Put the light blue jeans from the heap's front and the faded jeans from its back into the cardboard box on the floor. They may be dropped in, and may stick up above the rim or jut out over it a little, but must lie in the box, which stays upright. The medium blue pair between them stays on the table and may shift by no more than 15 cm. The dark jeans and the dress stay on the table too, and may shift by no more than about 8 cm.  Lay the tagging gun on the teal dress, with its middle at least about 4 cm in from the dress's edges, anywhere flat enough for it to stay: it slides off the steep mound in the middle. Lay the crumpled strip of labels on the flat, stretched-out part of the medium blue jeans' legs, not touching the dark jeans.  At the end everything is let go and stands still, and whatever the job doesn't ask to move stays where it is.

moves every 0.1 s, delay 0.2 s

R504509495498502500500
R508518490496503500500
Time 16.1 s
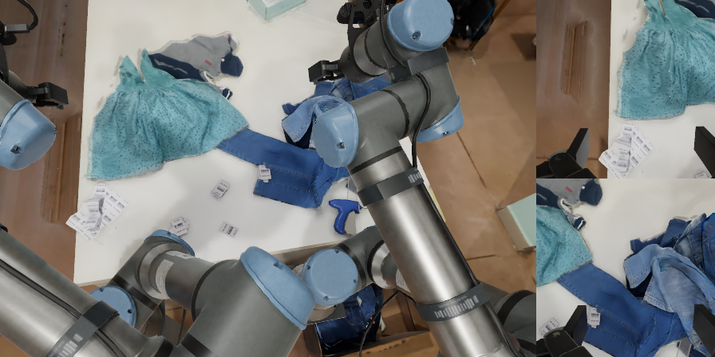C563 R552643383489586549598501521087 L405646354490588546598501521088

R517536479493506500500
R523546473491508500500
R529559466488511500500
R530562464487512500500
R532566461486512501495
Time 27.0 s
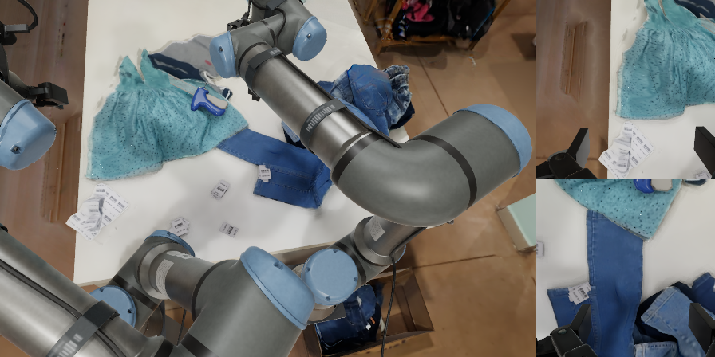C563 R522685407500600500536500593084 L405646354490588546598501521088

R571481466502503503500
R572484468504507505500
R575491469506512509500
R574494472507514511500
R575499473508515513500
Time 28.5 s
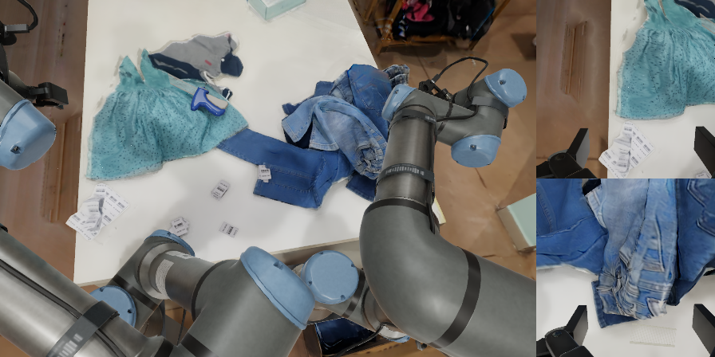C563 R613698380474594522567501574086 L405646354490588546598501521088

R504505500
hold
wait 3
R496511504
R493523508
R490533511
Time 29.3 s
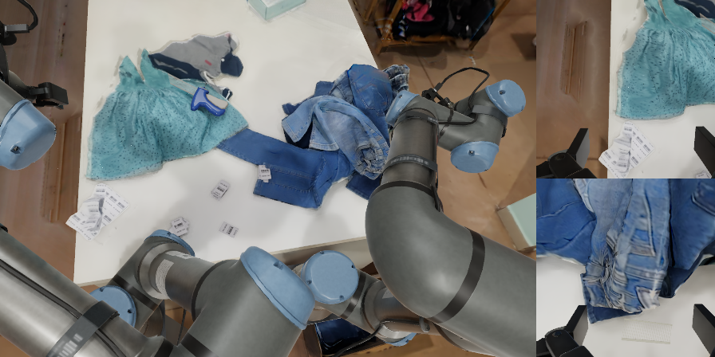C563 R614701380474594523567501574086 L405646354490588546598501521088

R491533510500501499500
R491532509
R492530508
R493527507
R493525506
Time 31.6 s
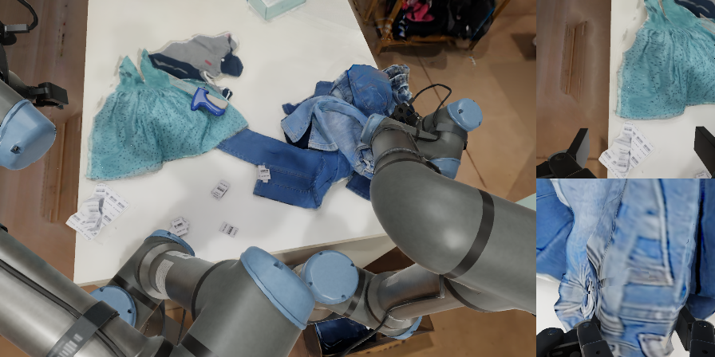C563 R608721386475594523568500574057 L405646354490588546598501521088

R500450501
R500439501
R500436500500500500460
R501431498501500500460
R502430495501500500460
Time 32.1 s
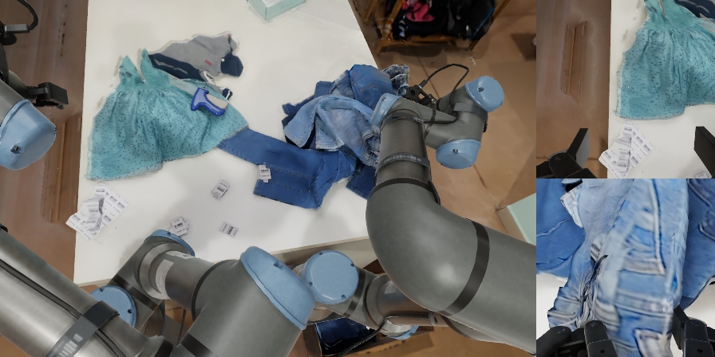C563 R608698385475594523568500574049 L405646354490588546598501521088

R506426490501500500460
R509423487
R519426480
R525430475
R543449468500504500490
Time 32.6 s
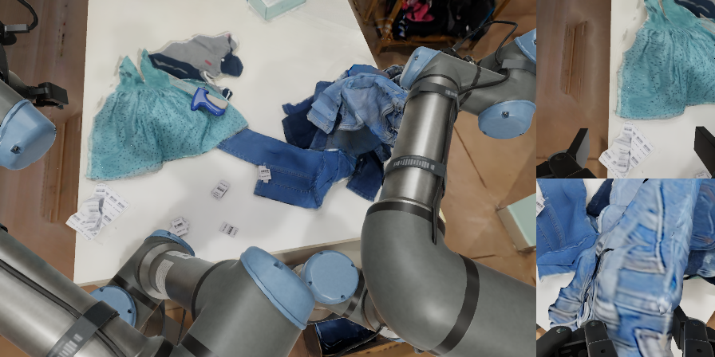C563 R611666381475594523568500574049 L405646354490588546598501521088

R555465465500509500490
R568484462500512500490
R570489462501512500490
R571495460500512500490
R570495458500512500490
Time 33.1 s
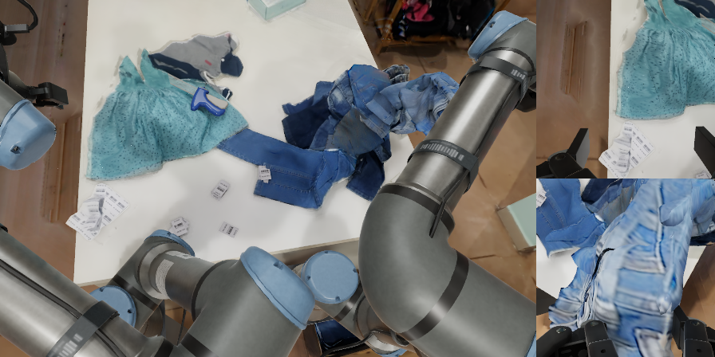C563 R636650365478594526576500565049 L405646354490588546598501521088

R565497450500512500490
R561498444500512500490
R551500436500513500490
R545501432500514499490
R534503426500514499490
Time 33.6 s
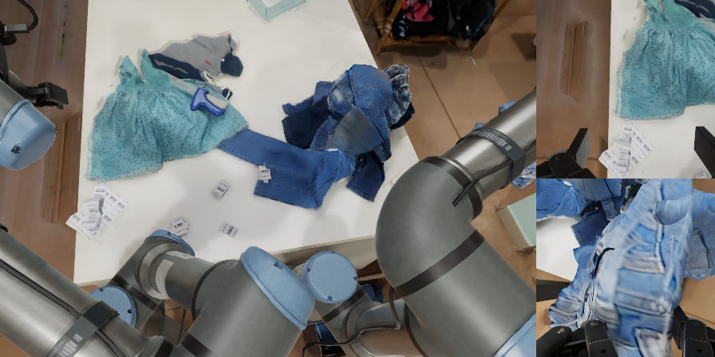C563 R664649342483594530587501549049 L405646354490588546598501521088

R528504424500513500490
R522506422500513500490
R520507421500513500490
R519517423500515499490
R518527426500515500490
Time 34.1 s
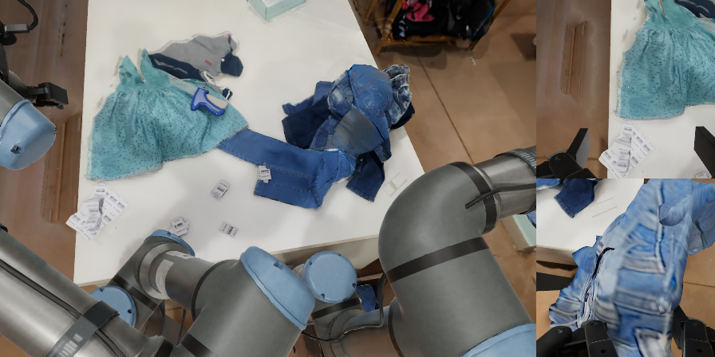C563 R678652304491594533596500527048 L405646354490588546598501521088

R514547438500513500490
R511559447500510500490
R506573467500507500490
R503577479500506500490
R499582493500505500490
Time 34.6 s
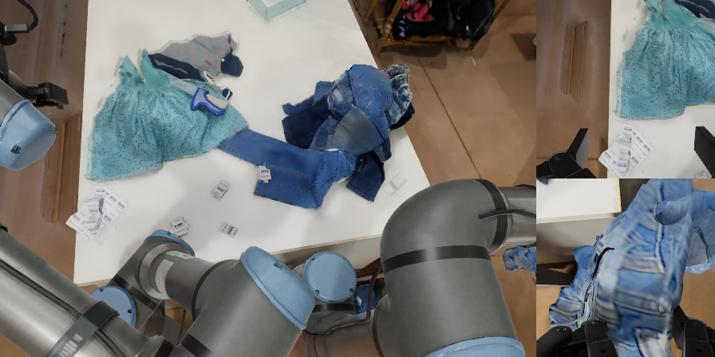C563 R683672280496594534599500511048 L405646354490588546598501521088

R498582497500505500490
R497582501500504500490
R497582501500504500490
R497582502500504500490
R497582502500504500490
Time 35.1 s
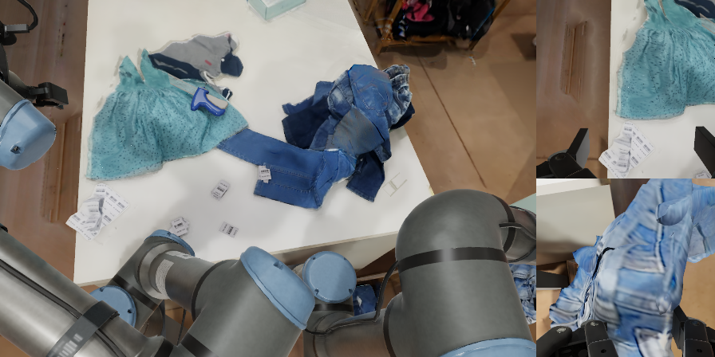C563 R682713278499594534600500503048 L405646354490588546598501521088

R497582502500504500490
R497582502500504500490
R497582503500504500490
R496583504500503500490
R495583505
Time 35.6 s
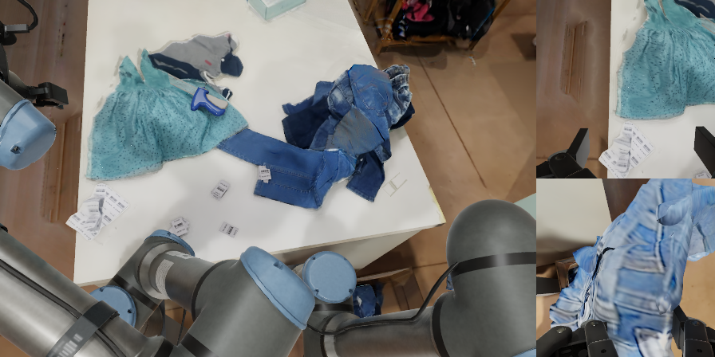C563 R681746279501594534600500497048 L405646354490588546598501521088

R495583506
R495582508
R495582509
R494582509
R494582509
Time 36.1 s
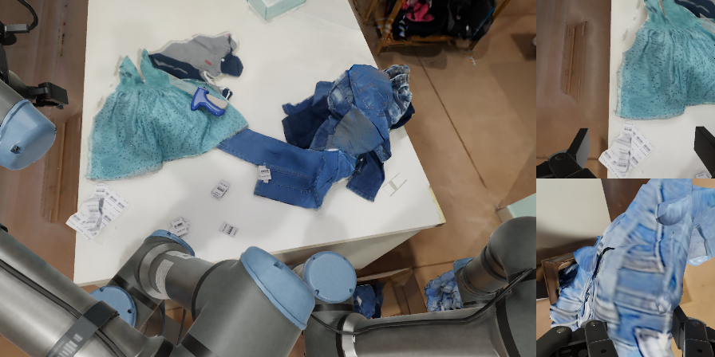C563 R678783282502594534600500496048 L405646354490588546598501521088

R495575508
R496567508
R498548505
R499535504
R500516502
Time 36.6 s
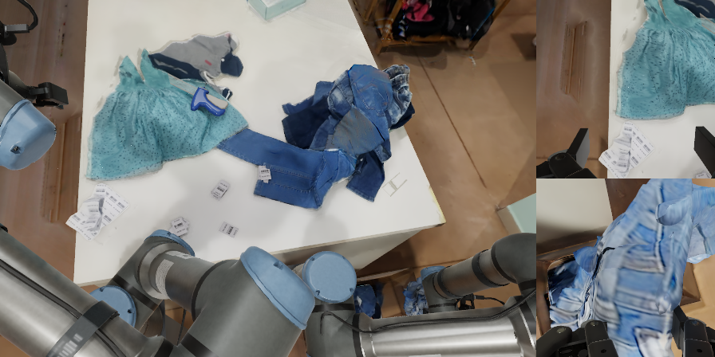C563 R676815286501594534600500496048 L405646354490588546598501521088

R500507501
hold
hold
hold
R501500500500500500539
R501499500500500500539
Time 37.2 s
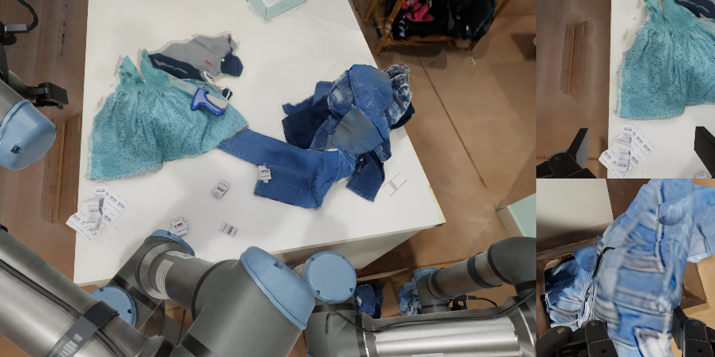C563 R676819286501594534600500496048 L405646354490588546598501521088

R500499500500500500539
R501499500500500500531
R500499500500500500518
R500499500500500500505
hold
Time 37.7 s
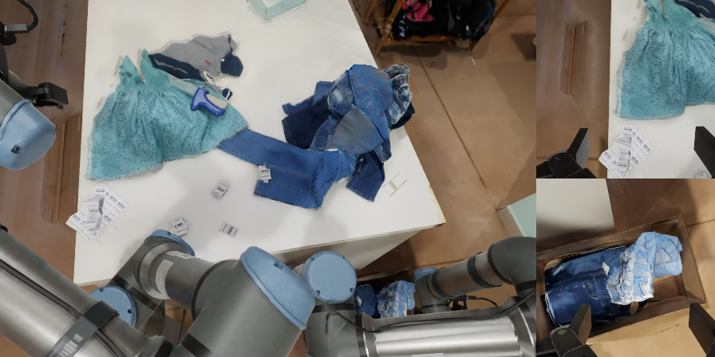C563 R676819286501594534600500496087 L405646354490588546598501521088

hold
hold
hold
hold
hold
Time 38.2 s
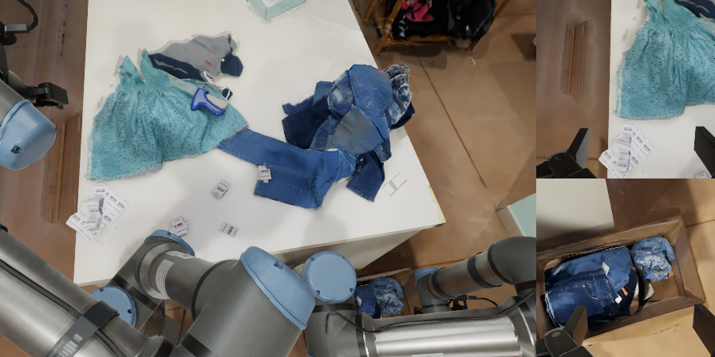C563 R676819286501594534600500496087 L405646354490588546598501521088

hold
hold
hold
R503490503
R506480506500500501500
R512460514500500502500
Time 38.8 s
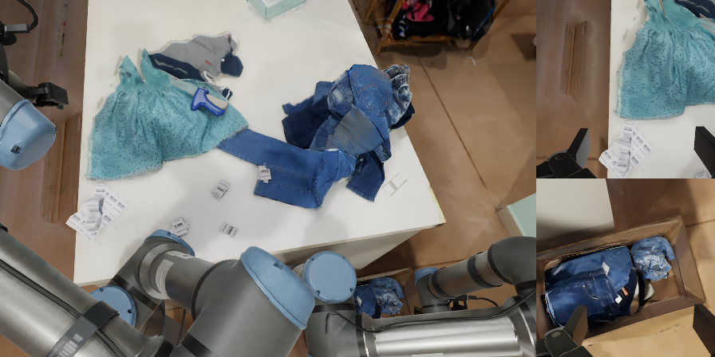C563 R676818286501594534600500496087 L405646354490588546598501521088

R516448518500500503500
R520433523500500503500
R521429524501501504500
R524425526501501504500
R524425526501501504500
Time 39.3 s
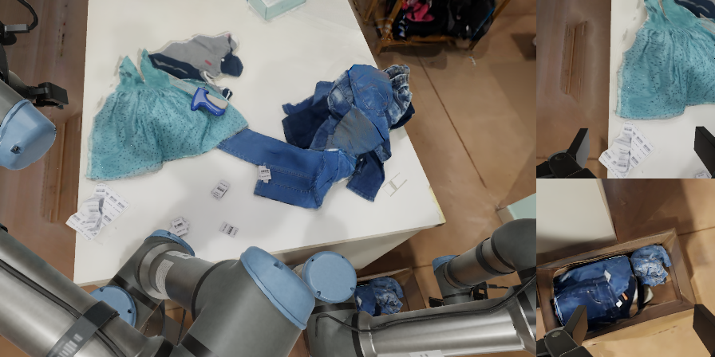C563 R683794294497594534600504496087 L405646354490588546598501521088

R524425527500500503500
R523426527500500503500
R521427531500500504500
R519428534500500504500
R515431542501500504500
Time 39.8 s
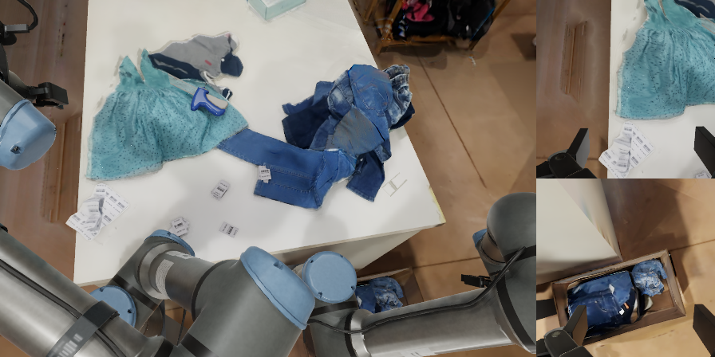C563 R693761306492594535599510495087 L405646354490588546598501521088

R512433547501500504500
R507438555500501507500
R504442559499502510500
R498449565499503513500
R495453567500503513500
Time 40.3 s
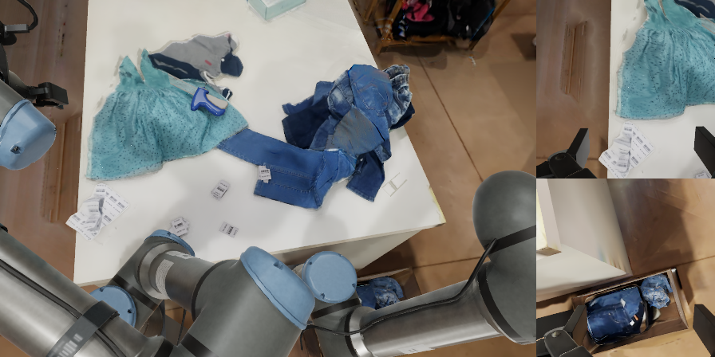C563 R698731328483592535598520494087 L405646354490588546598501521088

R490461572500502513500
R488467573499502513500
R485471576499502513500
R485472576499502512500
R483475576499502512500
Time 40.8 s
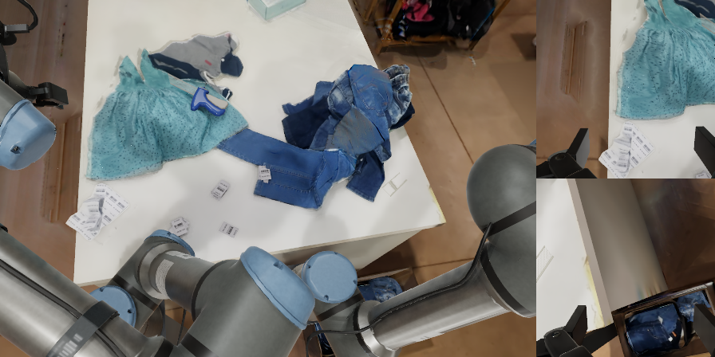C563 R693711363465587535591541489087 L405646354490588546598501521088

R481475576499502513500
R478477576499503513500
R476478576499503513500
R473481575499503513492
R471482575498504515492
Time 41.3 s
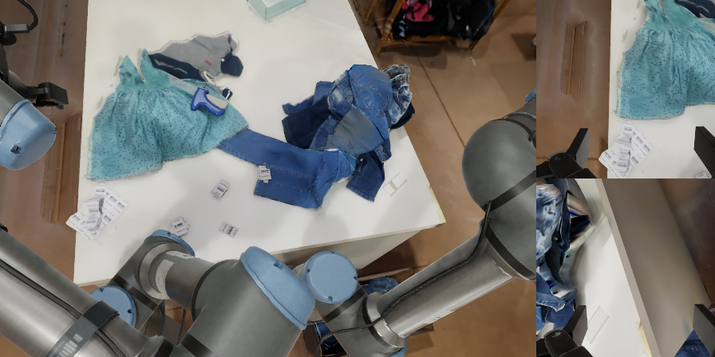C563 R684701394451580535582556486087 L405646354490588546598501521088

R467484574498505515486
R465485574497505515493
R462487572497504515487
R462487572497504515493
R465489566498504513489
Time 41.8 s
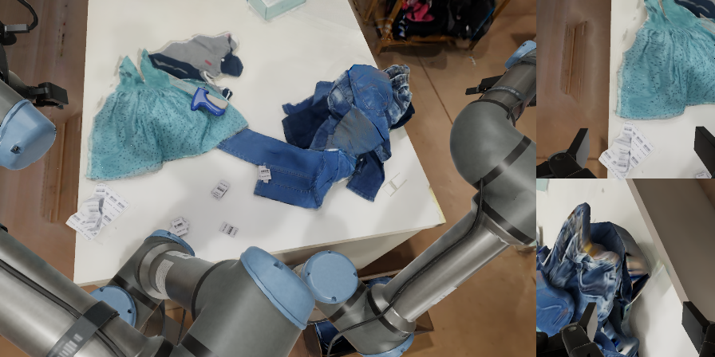C563 R669693427437568536566572479072 L405646354490588546598501521088

R469490560498504512495
R477494543498503509493
R483496531499502507500
R492500514499501503500
R497501507
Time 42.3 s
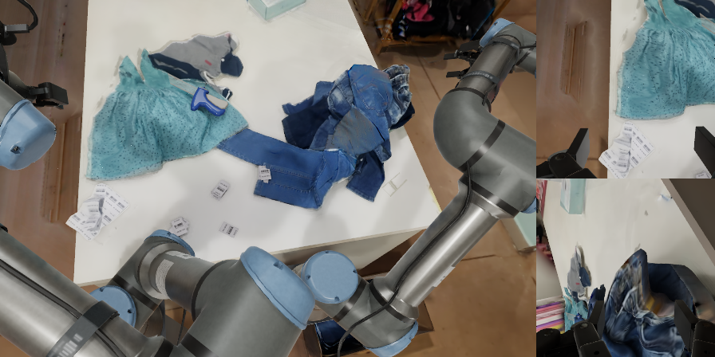C563 R656688451428558538552581473058 L405646354490588546598501521088

R500502501
R500502501
R500502501
R500502501
hold
hold
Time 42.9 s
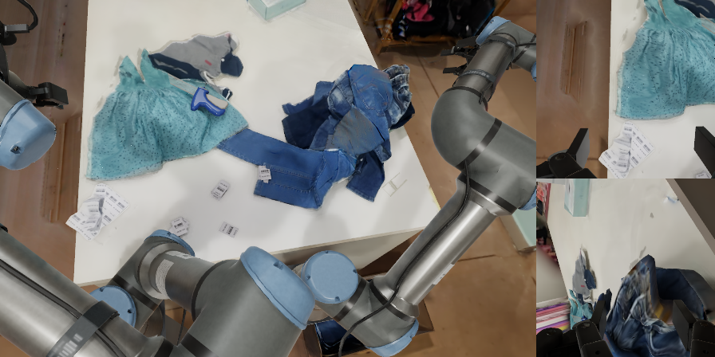C563 R656688452428557538551582473058 L405646354490588546598501521088

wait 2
R495510502503501504500
R491519504505501509500
R484532508509502516500
R482536510511503519500
R479535511509503515500
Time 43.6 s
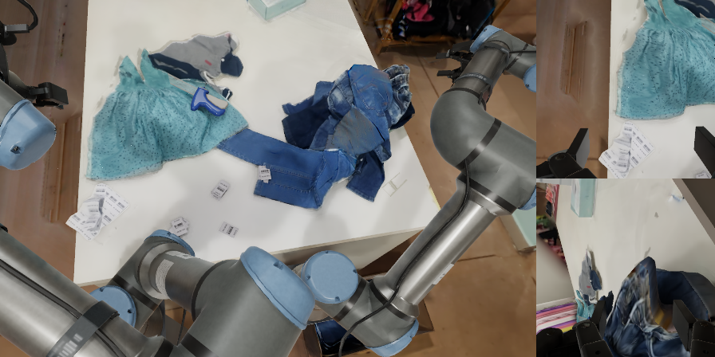C563 R653694454423548542542588477058 L405646354490588546598501521088

R479525511506502509500
R478516512502500503500
R476514514
R477510513
R478509512
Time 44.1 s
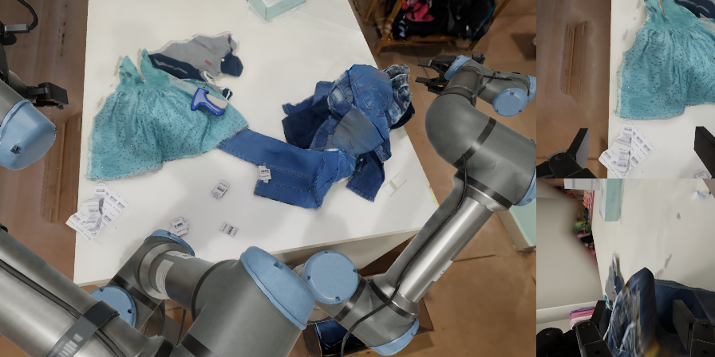C563 R643705460418533547528594484058 L405646354490588546598501521088

R487505507500500500460
R495500503500500500460
R500498500500500500460
R500498500500500500460
R500499499500500500474
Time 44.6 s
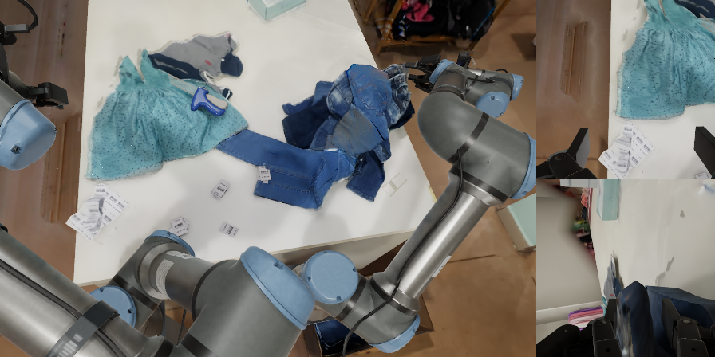C563 R637708463418533547528595483025 L405646354490588546598501521088

R500499499500500500476
R500499499500500500476
R500499499500500500476
hold
hold
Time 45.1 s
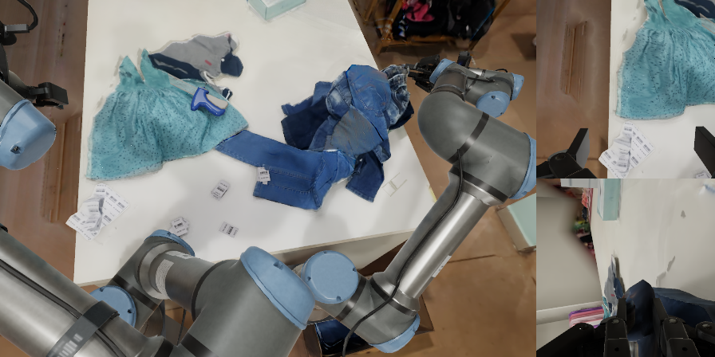C563 R637708463418533547528595483023 L405646354490588546598501521088

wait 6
R500489502506499497490
R500479504512497495490
R499464507520494492490
R499455509523493491478
R499450510526493489480
